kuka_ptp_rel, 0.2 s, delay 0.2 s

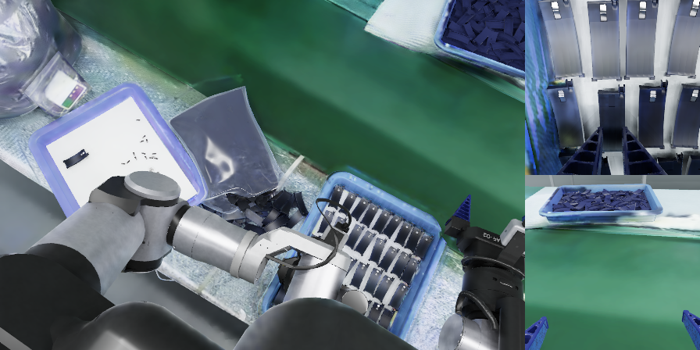R joints -9 -14 6 -91 -19 16 -96, 538 -213 113, 95 16 -27, 17 -99 1, 103. L joints -42 21 -67 -105 28 94 8, 245 15 11, 17 0 -98, 0 -100 0, 17. Camera 122 44 898, 29 18 -94, 53 -85 0

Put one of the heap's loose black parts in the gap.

L: PTP_REL {A1 0.05, A2 -0.05, A3 0.05, A4 0.00, A5 -0.02, A6 0.12, A7 -0.16}
L: GRIP(32.3)
